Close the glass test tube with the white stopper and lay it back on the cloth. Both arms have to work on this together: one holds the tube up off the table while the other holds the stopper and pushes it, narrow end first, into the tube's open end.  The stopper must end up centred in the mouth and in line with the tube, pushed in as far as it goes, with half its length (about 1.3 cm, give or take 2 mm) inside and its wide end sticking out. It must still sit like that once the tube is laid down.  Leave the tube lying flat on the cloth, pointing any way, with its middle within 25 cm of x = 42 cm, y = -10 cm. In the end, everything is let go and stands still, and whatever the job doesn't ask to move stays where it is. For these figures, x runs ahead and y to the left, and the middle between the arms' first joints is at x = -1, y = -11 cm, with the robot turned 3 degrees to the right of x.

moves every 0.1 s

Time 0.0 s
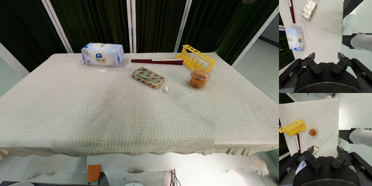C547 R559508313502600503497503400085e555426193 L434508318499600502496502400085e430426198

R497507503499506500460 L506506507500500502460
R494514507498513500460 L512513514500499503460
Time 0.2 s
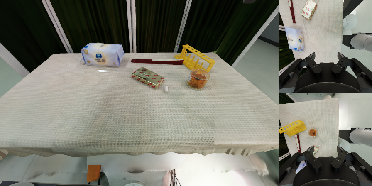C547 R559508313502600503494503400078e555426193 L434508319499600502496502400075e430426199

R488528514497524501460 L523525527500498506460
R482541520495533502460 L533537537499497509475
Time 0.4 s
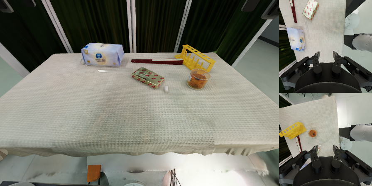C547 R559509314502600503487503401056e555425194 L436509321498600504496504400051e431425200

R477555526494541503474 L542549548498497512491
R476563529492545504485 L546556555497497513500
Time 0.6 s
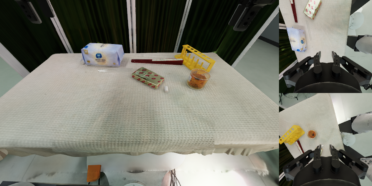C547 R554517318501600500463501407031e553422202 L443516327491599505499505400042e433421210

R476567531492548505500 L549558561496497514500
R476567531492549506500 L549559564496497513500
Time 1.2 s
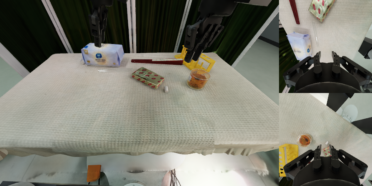C547 R543544330491600496411490456030e552418232 L464539352471596502502503400042e440421256

R477564526497544508500 L541564559497496511500
R479565521497541507500 L535568552497496511500
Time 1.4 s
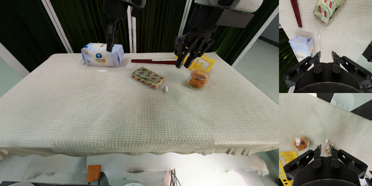C547 R540550332488599498405487472030e553418239 L469545358468595501503502400042e441425267

R483560515498534506500 L521568539497496510500
R485555511498528505500 L509566529498496509500
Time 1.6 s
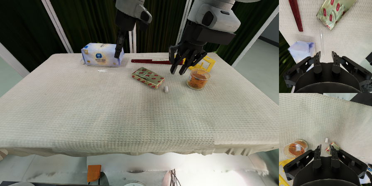C547 R538559334485599500402485490030e554420248 L474556364464593499505501400042e444432279

R487545508499520504500 L500554520498497507500
R489537506499514503500 L495543514499498506500
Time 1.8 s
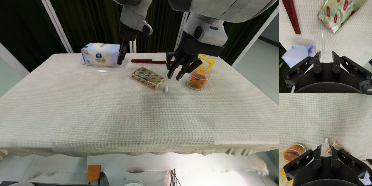C547 R537568335483599501402483503030e554422256 L475567367461592496507499400042e446439288

R490526505499509503500 L495527510500499504500
R491518504499506502500 L496516508501500503500
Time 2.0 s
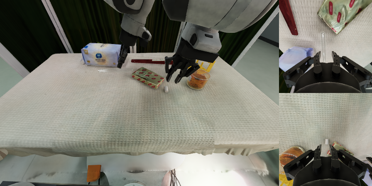C547 R536571335482598501402482506030e555423260 L474572368460591495507498400042e447442291

R492511504500504502500 L498507506502500503500
R493506504500503501500 L499503505502500502500
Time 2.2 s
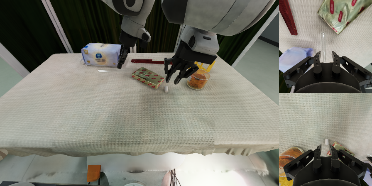C547 R536572336482598501402482507030e555424261 L473572368460591495507498400042e447442291

R493505503 L500503505
R493504503 L499503504
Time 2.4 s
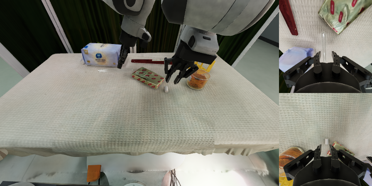C547 R536572336482598501402482507030e555424262 L474572369460591495507498400042e447442291

R493505502 L499503504
R494505502 L499504503
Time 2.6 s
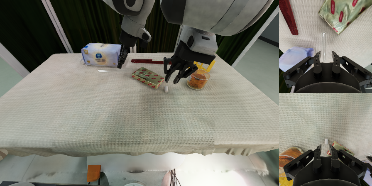C547 R535572336482598502402482508030e555424262 L473572369459591496507499400042e447442291

R496504501 L499504503
R498503501 L500504502
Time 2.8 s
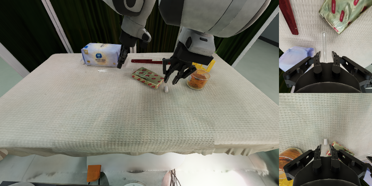C547 R534573336481598502402481509030e555424263 L473572369458591496507499400042e448443291

L500503502
L500502502
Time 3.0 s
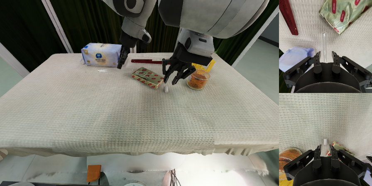C547 R534574336481598501402481509030e555425263 L473573369458591496507499400042e448443292

hold
hold
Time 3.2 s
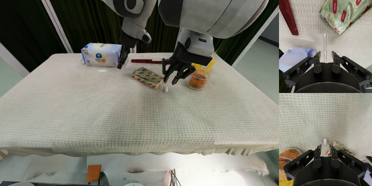C547 R534574337481598501402481509030e555425263 L473573370458591496507500400042e448443292

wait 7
R499506500500498500500 L500506500
R497512502501497500500 L500512502
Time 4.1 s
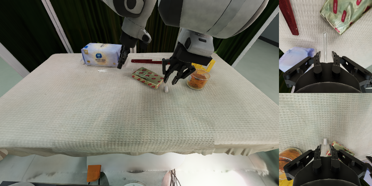C547 R534574337481598502402481509030e555425264 L473573370458591496507500400042e448444292

R496518502501495500500 L500518502
R495523503501494500500 L501522504501499499500
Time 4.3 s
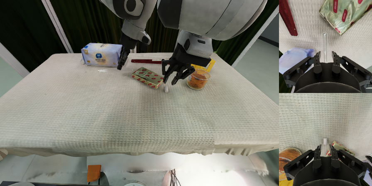C547 R534575337482598502402481508030e555425265 L473575370458591496507499400042e448444293

R495524502500495500500 L501521504
R495521503500496500500 L502518504
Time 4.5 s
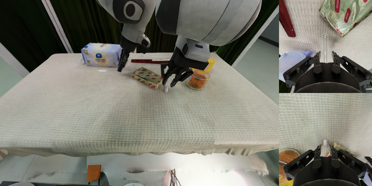C547 R533577337482598502402482507030e555426267 L473578370458591496508500400042e448446294

R496516503500496500500 L502512503
R497512504500496500500 L502508503
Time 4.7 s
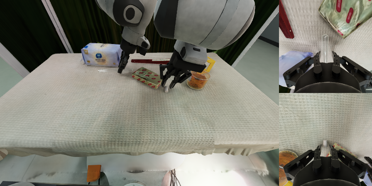C547 R532580337481598502402481507030e555428269 L473580370459591496508499400042e448447295

R499508503500496500500 L502504503
R500506503500496500500 L502502503
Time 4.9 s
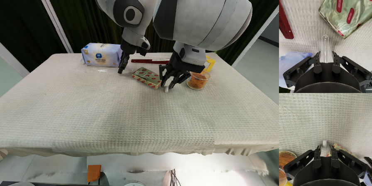C547 R532580337481598501402481507030e555428270 L473581370459591496508499400042e448447295

R500505503500496500500 L502501503
R501505503500497500500 L501501503
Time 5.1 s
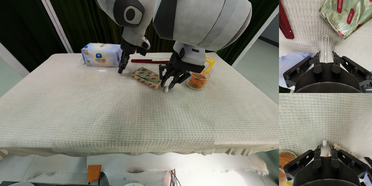C547 R532580337481598502402481507030e555428270 L473581370459591497508500400042e449447295

R501505502500497500500 L501502502
R501505502500497500500 L501502501
